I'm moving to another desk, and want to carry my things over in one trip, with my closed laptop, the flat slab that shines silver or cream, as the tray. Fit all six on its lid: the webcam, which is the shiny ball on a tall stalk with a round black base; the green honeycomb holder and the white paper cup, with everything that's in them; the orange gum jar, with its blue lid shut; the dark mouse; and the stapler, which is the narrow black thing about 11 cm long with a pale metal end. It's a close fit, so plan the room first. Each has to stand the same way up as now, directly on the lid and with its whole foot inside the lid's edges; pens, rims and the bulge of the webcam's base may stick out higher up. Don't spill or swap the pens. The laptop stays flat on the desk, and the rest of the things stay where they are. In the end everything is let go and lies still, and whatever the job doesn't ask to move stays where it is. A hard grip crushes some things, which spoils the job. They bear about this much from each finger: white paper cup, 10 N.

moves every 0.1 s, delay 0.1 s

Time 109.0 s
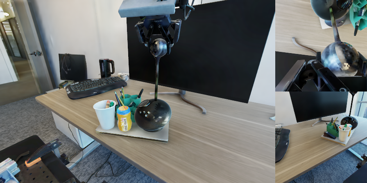C522 R517517369516591538409499542062e422423269

R497505499502499497490
R497502500502498497490
R498500500502498497490
R499498501502498497490
R499497501502499497490
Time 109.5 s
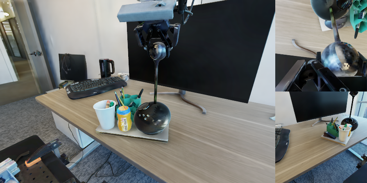C522 R516519368516591537409499542062e422423269

R499497501502499497490
R499497501502499497490
R499497500502499498490
R498497499
R498497498
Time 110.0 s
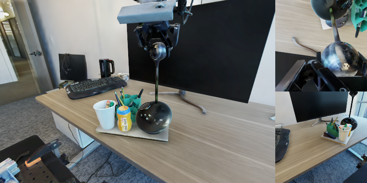C522 R517519369518591538409501541062e422423269

R498496498
R498497498
R499497499
hold
hold
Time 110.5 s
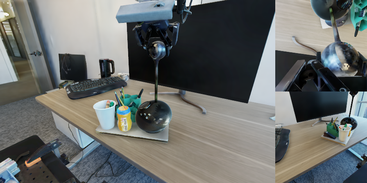C522 R516518369518590539409501541062e421423268

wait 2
R500504500
R500507501
R500508501
R501507501500500500520
R502505502500500499520
